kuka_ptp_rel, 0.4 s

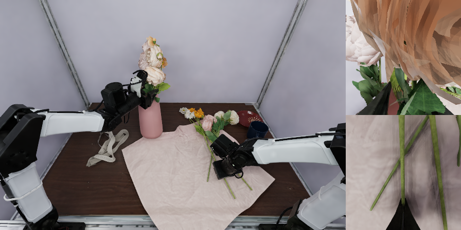R joints 45 89 43 -28 9 29, 228 -209 21, 31 8 -95, 27 -96 0, 1. L joints -32 103 67 39 6 12, 458 92 302, 78 -62 6, -59 -78 -21, 51. Camera -157 0 667, 77 0 -64, 0 -100 1

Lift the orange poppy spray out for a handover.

R: PTP_REL {A1 1.80, A2 -9.51, A3 -0.70, A4 -1.90, A5 2.31, A6 1.17}
R: GRIP(0.0)
L: PTP_REL {A1 0.71, A2 -10.22, A3 -9.82, A4 -0.07, A5 0.71, A6 -0.31}
L: GRIP(52.2)
